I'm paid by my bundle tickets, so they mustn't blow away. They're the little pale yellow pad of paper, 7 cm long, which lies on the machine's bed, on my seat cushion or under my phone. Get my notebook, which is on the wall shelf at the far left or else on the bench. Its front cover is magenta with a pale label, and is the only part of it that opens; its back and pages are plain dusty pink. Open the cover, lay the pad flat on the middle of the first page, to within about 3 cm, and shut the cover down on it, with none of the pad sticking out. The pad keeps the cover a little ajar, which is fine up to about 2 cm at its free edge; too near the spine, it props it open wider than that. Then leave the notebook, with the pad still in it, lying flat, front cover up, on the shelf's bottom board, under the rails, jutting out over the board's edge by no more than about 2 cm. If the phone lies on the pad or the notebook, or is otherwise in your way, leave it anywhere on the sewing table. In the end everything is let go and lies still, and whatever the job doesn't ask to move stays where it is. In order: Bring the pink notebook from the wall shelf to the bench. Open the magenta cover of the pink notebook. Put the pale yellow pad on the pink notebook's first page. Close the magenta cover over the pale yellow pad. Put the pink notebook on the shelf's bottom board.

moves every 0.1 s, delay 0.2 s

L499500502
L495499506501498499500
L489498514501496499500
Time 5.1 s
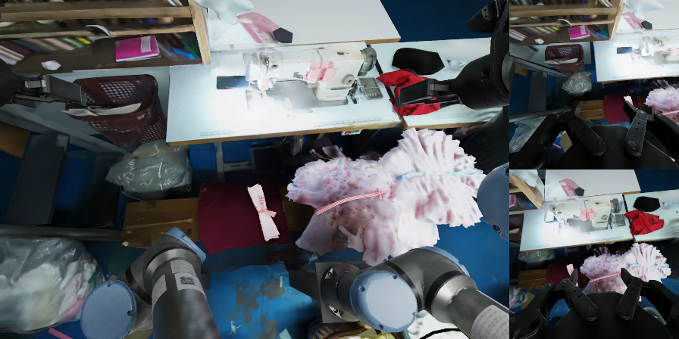C566 R581584327498589546600501503087 L406583322498589546600500504088

L482496523502493498500
L476496531503491498500
L472497538504489496500
L468498545505488496500
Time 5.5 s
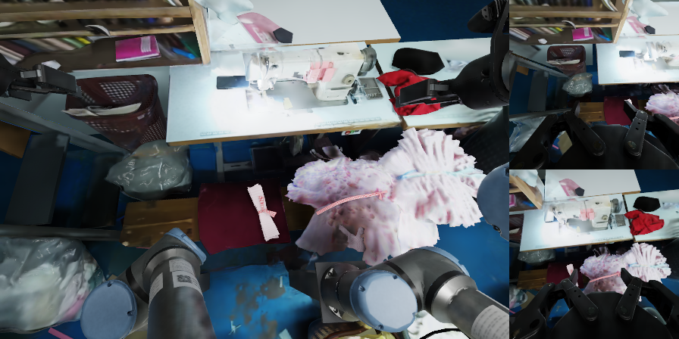C566 R581584327498589546600501503087 L400582329497588548599498511088

L465500552506486495500
L462503558507485494500
L460507564507483493500
L460511569508483492500
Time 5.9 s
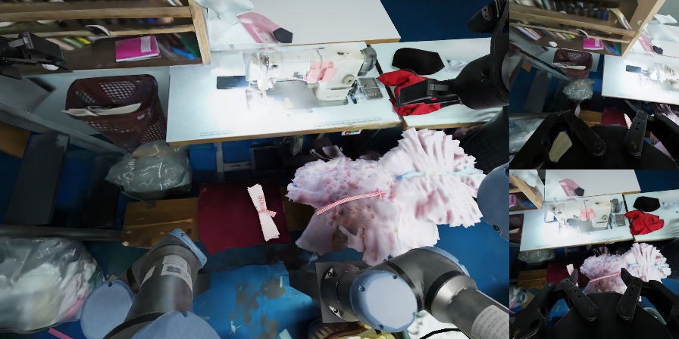C566 R581584327498589546600501503087 L388582347493584553596491527088

L461516572509482491500
L462521575510482490500
L464527577511482489500
L467533579511482488500
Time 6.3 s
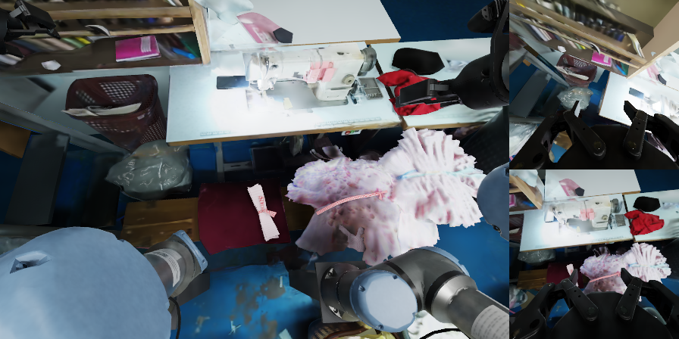C566 R581584327498589546600501503087 L374587372490579560586477545088

L470540578511482487500
L475544577512482486500
L479551574512482485500
L485555570513483484500
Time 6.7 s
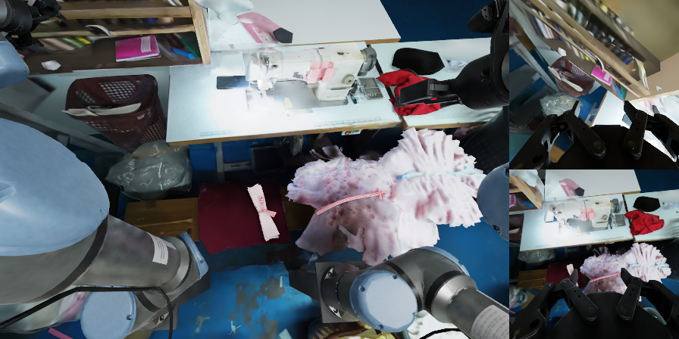C566 R581584327498589546600501503087 L363601400487572568569457559088

L490559566512484484500
L495561560513485484500
L500563555512486484500
L504565548512487483500
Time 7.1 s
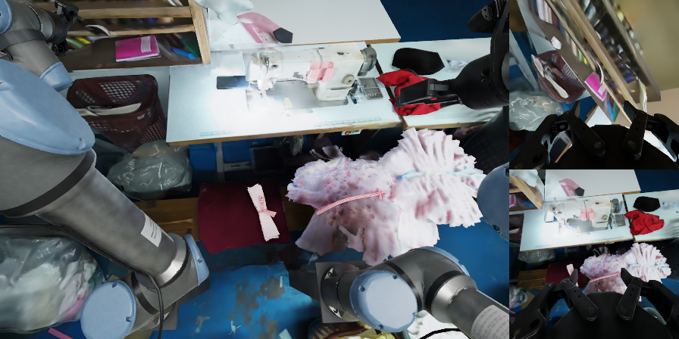C566 R581584327498589546600501503087 L358621424485563576545436562088

L507565543511489484500
L510563536511490484500
L513560530510491485500
L514556523509492485500
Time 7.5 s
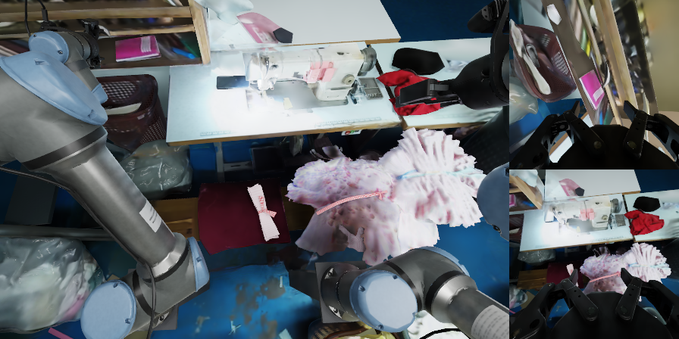C566 R581584327498589546600501503087 L360644440485554583522420556088

L514551518508493487500
L514546514508494489500
L514539510507495490500
L511532507505496492500
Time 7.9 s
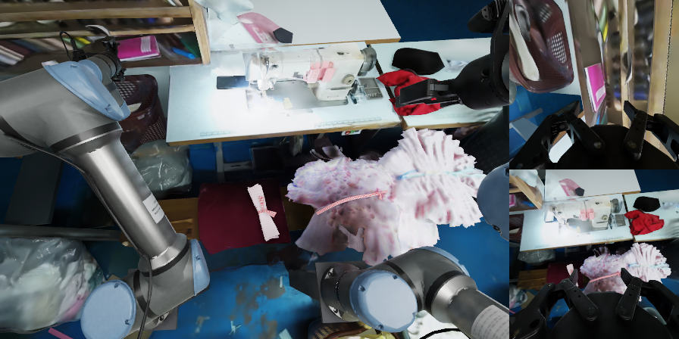C566 R581584327498589546600501503087 L365663448485548587503413548088

L508523505503497494500
L506515503502499497500
L503506501
L501502500
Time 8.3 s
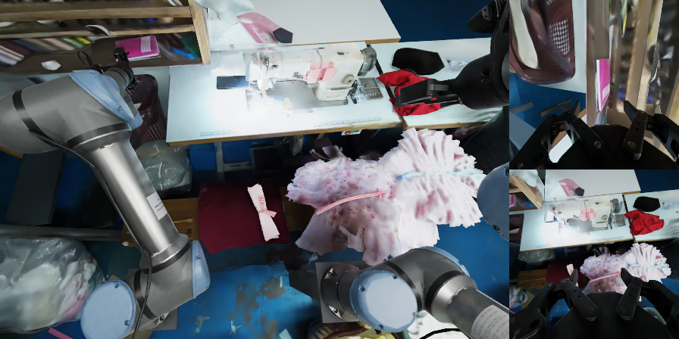C566 R581584327498589546600501503087 L368672449486544588494410544088

hold
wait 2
L498503505
L495507517503499500500
L490514532507498501500
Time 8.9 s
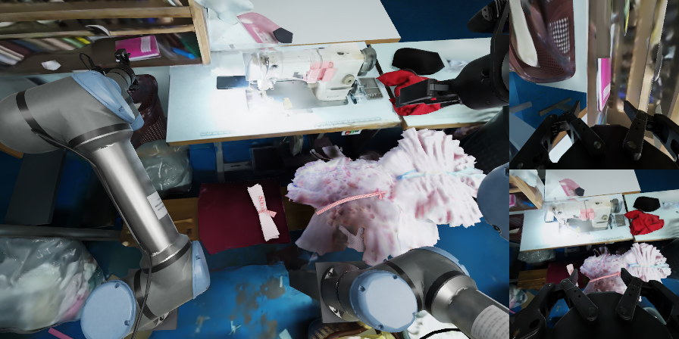C566 R581584327498589546600501503087 L368672450486544589494410543088

L489522543510498502500
L490527546512498503500
L493530543512498502500
L497529534512498502500
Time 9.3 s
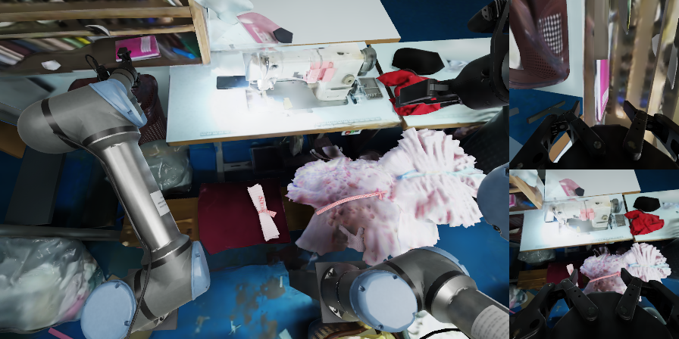C566 R581584327498589546600501503087 L364679463483534593495406533088

L500525524509498501500
L502516514506499501500
L501507506
L501502502
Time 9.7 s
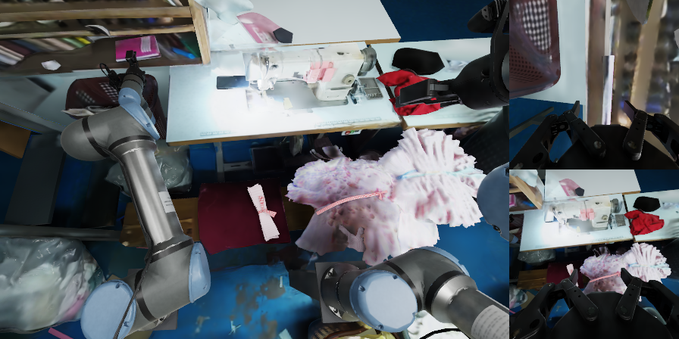C566 R581584327498589546600501503087 L363688473480522596496402521088

hold
hold
hold
L500501503500500500485
L500501506500500500485
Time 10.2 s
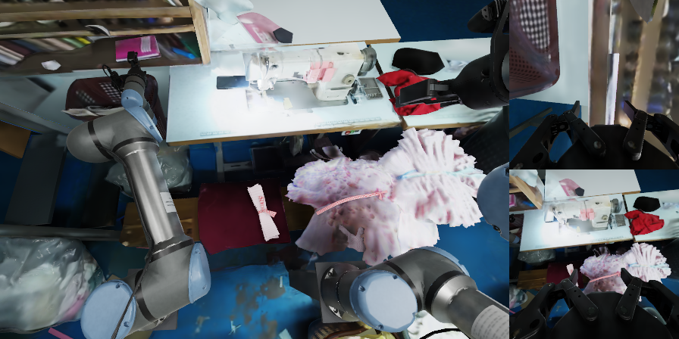C566 R581584327498589546600501503087 L363688474480521596496402521088

L499502507500500500485
L499502507
L499502506
L499501506
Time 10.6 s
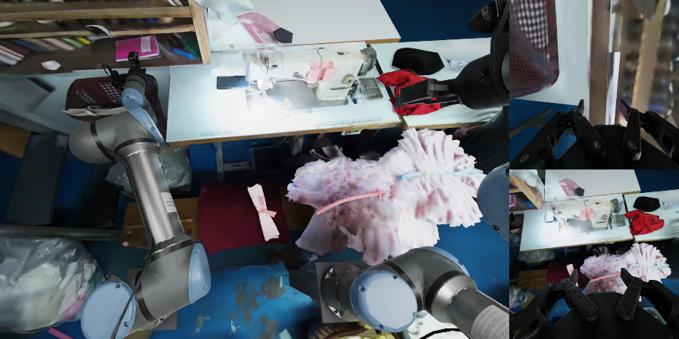C566 R581584327498589546600501503087 L363688476480521596496402521072

L499501505
L499501504
L500501504
L500502504
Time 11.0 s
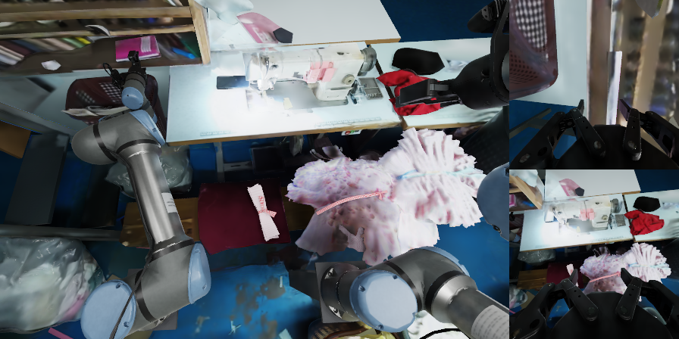C566 R581584327498589546600501503087 L363689478480521596496402521072

L500501504
L500501503
hold
L500502502
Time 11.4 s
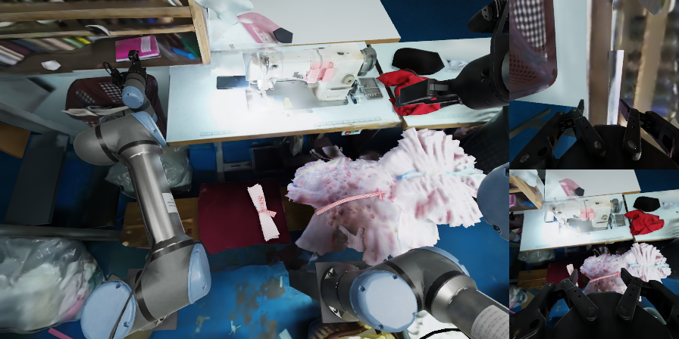C566 R581584327498589546600501503087 L363689479480521596496402521072

L499502502
L499502502
L500502502
L500502502
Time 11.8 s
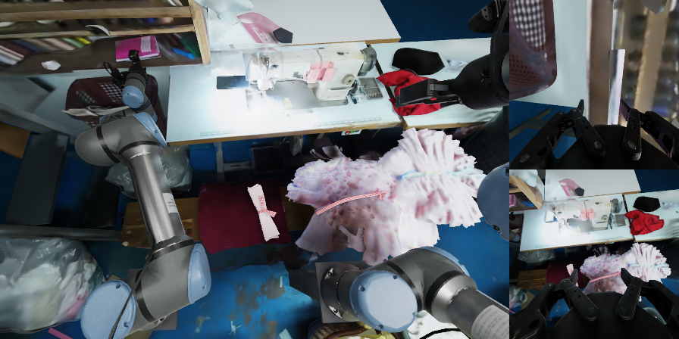C566 R581584327498589546600501503087 L362689479480521596496402521072

L500502503
L500501502
L500502501
L500503500
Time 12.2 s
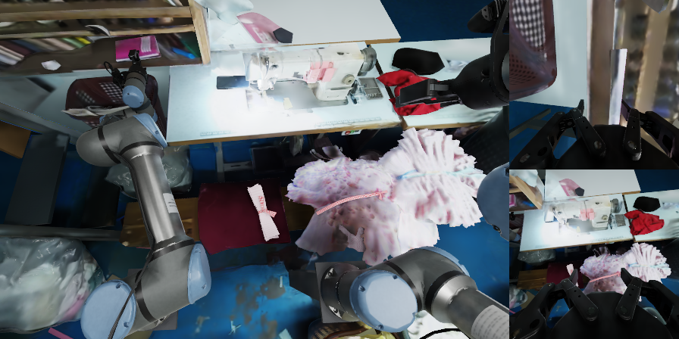C566 R581584327498589546600501503087 L362690480480521596496402521072

L500503500
hold
hold
hold
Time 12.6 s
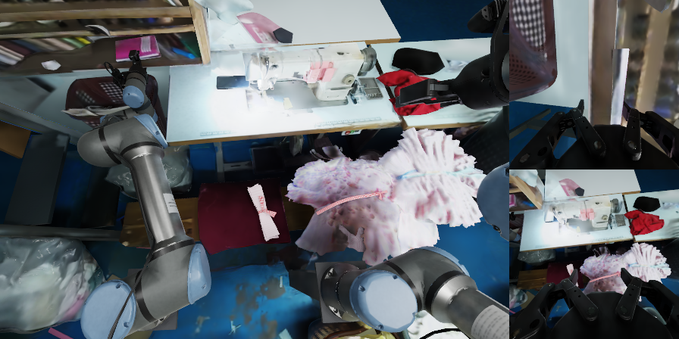C566 R581584327498589546600501503087 L362690480480521596496402521072

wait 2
L500502500
L501502498
L501501495
L502501490
L503501488
L503501487
L502501487
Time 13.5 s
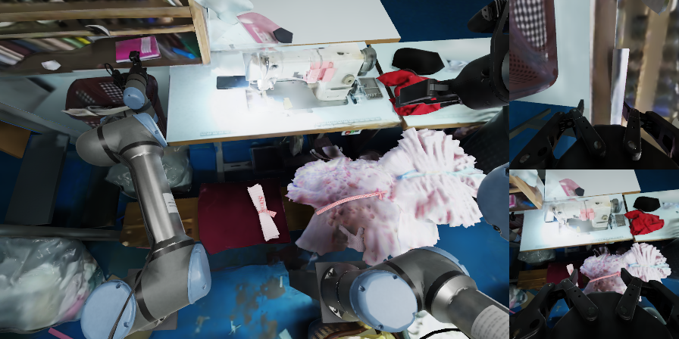C566 R581584327498589546600501503087 L363690478480521596496402520073

L502501486
L502501486
L502501487
L502501488
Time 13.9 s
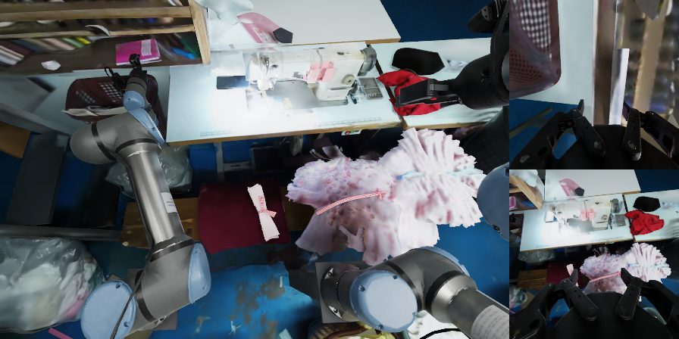C566 R581584327498589546600501503087 L364690473480521596496402520073

L501501491
L501501495
hold
L500495499502500500500
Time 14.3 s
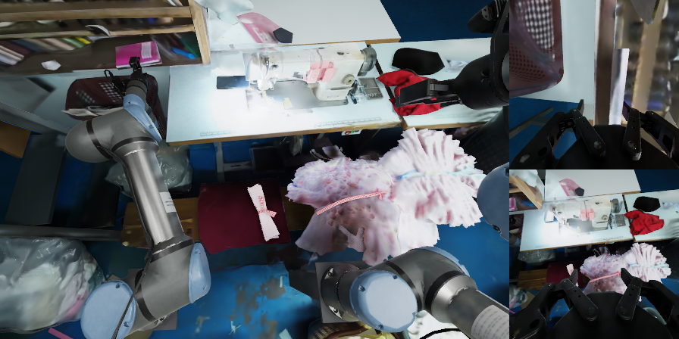C566 R581584327498589546600501503087 L365690470480521596496402520073

L500489499505500501500
L500483499507500501500
L500481499508500501500
L500481499507500501500
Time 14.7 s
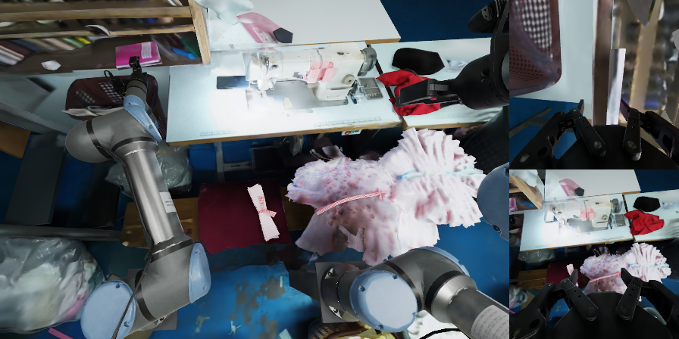C566 R581584327498589546600501503087 L365688470480516597497401516072

L500481499508500501500
L499487500505500501500
L499493500
hold
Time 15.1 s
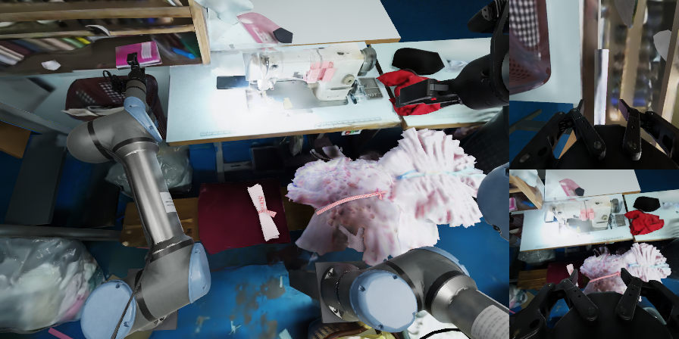C566 R581584327498589546600501503087 L365682469480507598498400507072

hold
hold
L500499500500500500460
L500499500500500500460
L500499500500500500460
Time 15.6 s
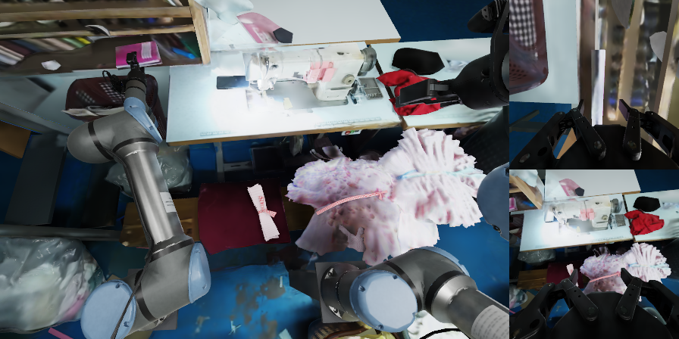C566 R581584327498589546600501503087 L365681469480507598498400507071

L500499500500500500460
L500499500500500500460
L500498500500500500470
L500498500500500500482
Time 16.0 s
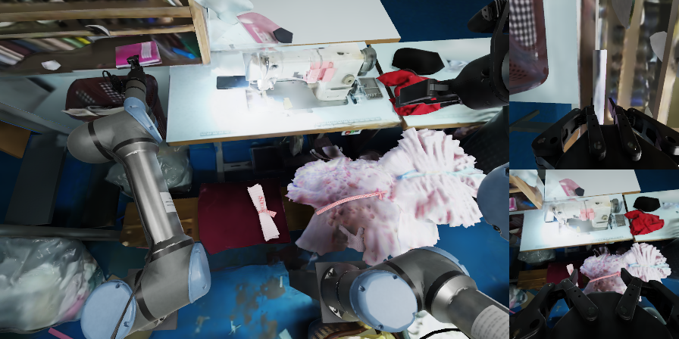C566 R581584327498589546600501503087 L365682469480507598498400507018

L500499500500500500482
L500499500500500501482
hold
hold
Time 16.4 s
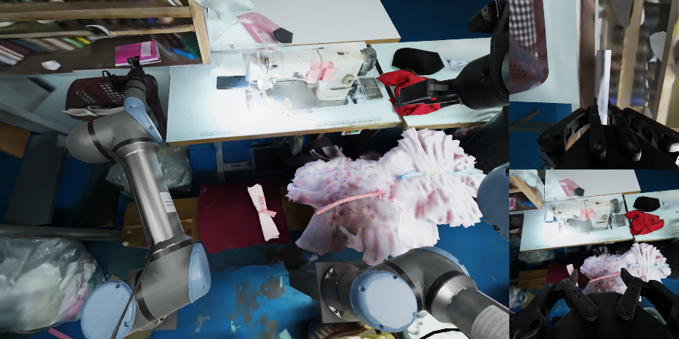C566 R581584327498589546600501503087 L365681469480508598498400507018

hold
hold
L500494497
L501489495
L501485493
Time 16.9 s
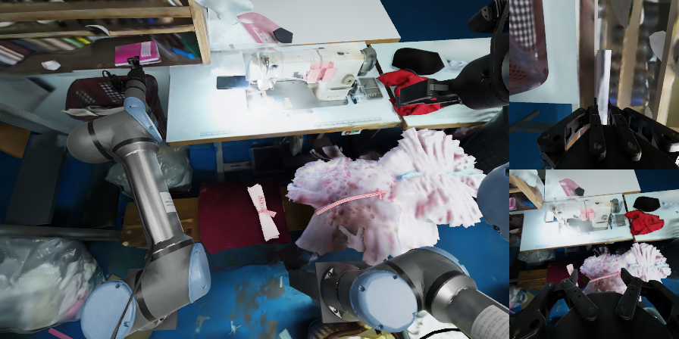C566 R581584327498589546600501503087 L365681469480508598498400507018

L501485493
L500488493
L500493496
L500498499
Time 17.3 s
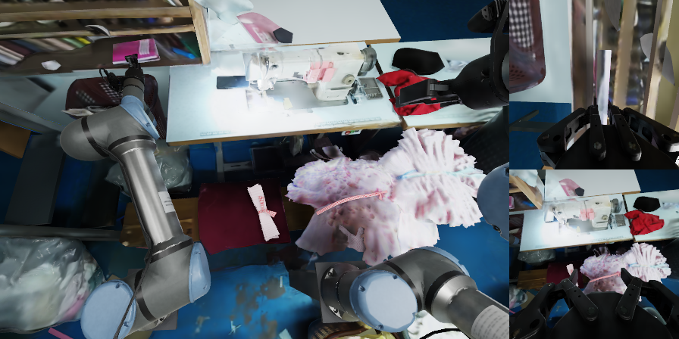C566 R581584327498589546600501503087 L366676467480507598499400507018

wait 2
L500500498
L502500492
L503499484500501500490
L505498474
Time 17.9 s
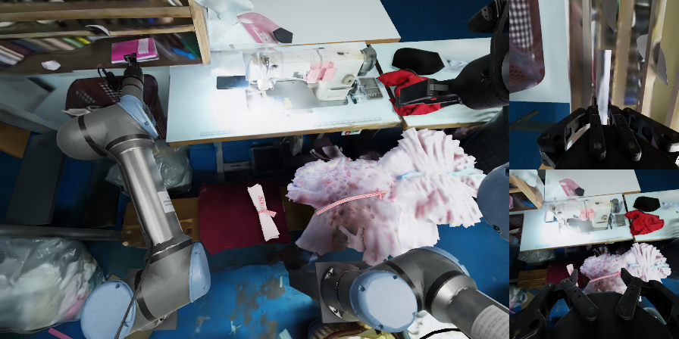C566 R581584327498589546600501503087 L366675466480507598498400507018

L507496466500502500490
L511494457500502500490
L514492451500503500490
L518490444500503500490
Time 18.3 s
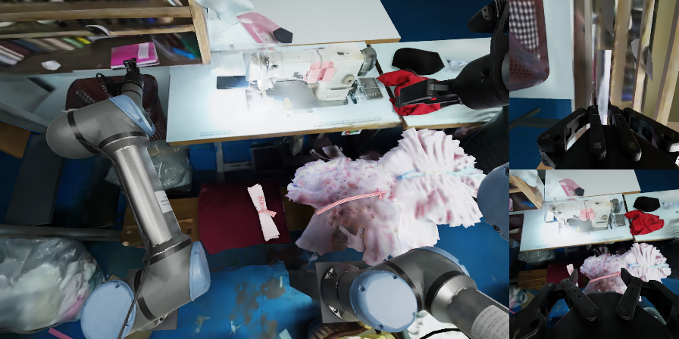C566 R581584327498589546600501503087 L368674454482507598498400507018

L521487439500503500490
L524484435500503500490
L526482434500503501490
L528481434500503501490
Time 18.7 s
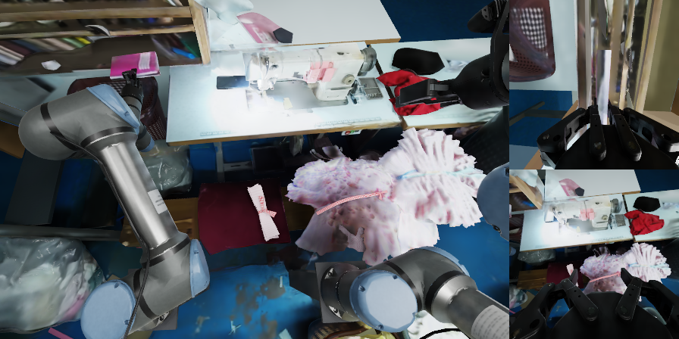C566 R581584327498589546600501503087 L376670433486508599498400507018

L529480437500503500490
L529480441
L526481448500502500490
L523484456
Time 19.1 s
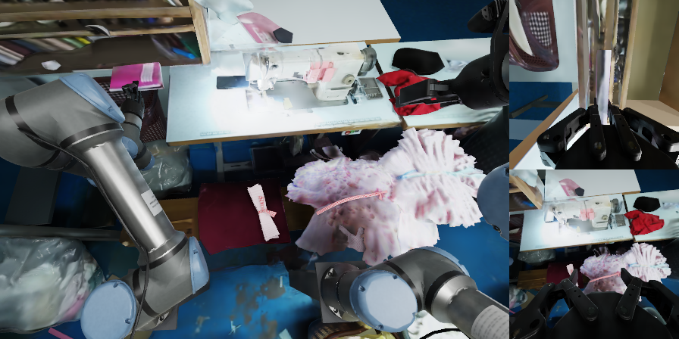C566 R581584327498589546600501503087 L386663410489507599499400507018

L517487467500502501490
L512492479
L505496491
L502500497
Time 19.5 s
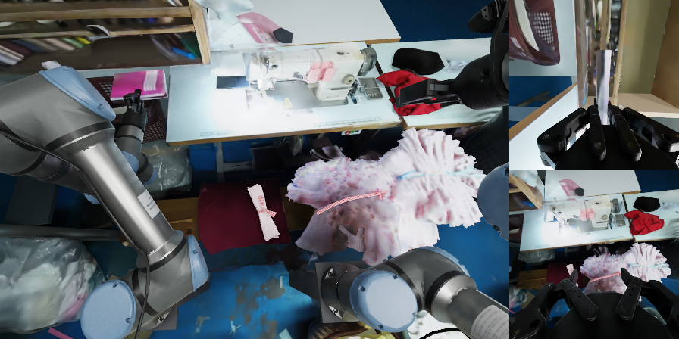C566 R581584327498589546600501503087 L393657397491507599500400507018

hold
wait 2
L508506499
L530519494
L559537485500501500490
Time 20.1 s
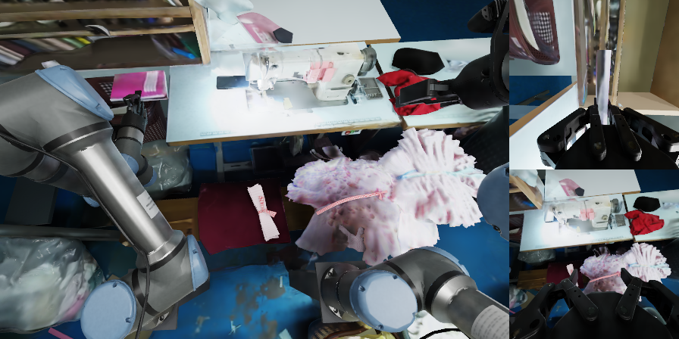C566 R581584327498589546600501503087 L394657396491507599500400507018

L584551472500502499490
L594555459501503499490
L593552447
L581545442
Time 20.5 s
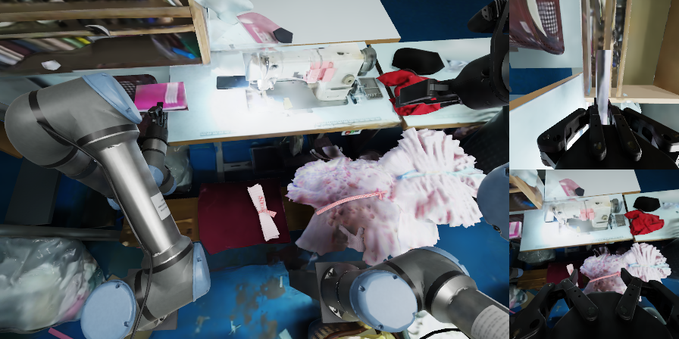C566 R581584327498589546600501503087 L419672388493506600500400506018

L562534446500501500490
L539522462
L517510481
L504504495
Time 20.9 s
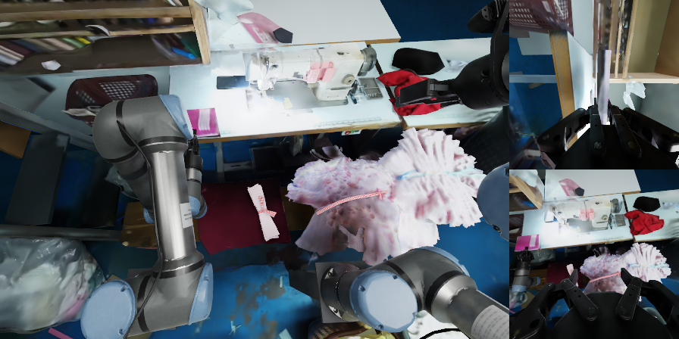C566 R581584327498589546600501503087 L444685369495505600500400505018

L500502499
hold
hold
hold
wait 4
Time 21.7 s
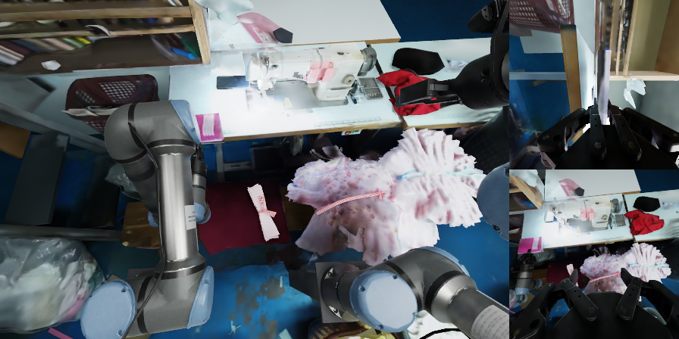C566 R581584327498589546600501503087 L445686368495506600500400506018

L500506500
L500512500
L500517500
L500517500
L500516501
L500512501
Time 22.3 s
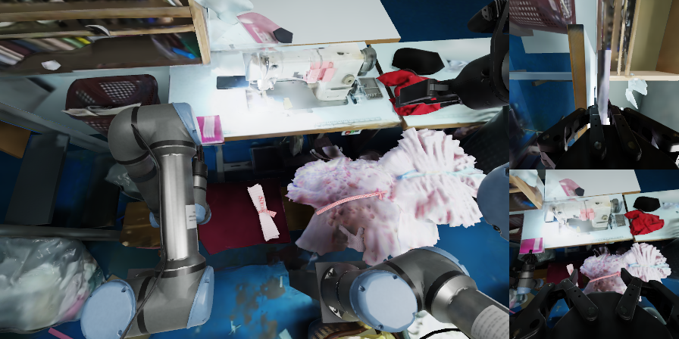C566 R581584327498589546600501503087 L445691368495506600500400506018

L500506500500500500532
L500502499500500500532
L500500500500500500532
L500501500500500499523
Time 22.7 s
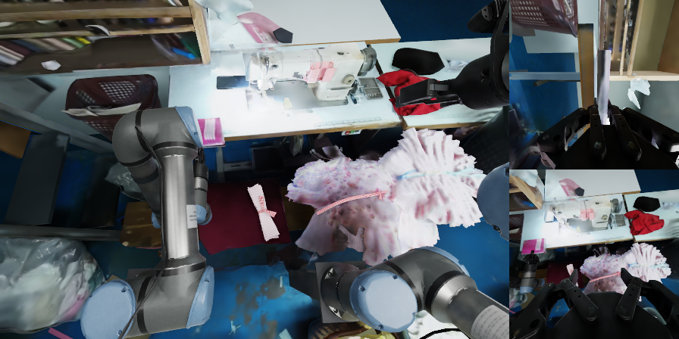C566 R581584327498589546600501503087 L445694368495505600500400505027

L500501500500500499511
hold
hold
hold
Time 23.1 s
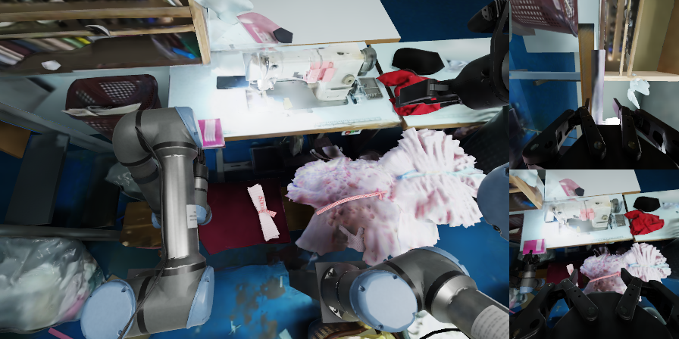C566 R581584327498589546600501503087 L445694368495505600499400505050

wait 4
L501500494499500500500
L501500489
L501500485498500500500
L501501487
L501500488498500500500
L501500489
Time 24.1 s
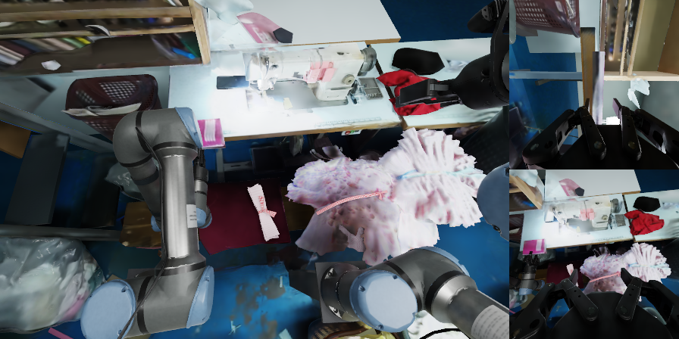C566 R581584327498589546600501503087 L445694364495507600499400507050

L500500489498500500500
L500500491
L500500494
L501498499492500500500
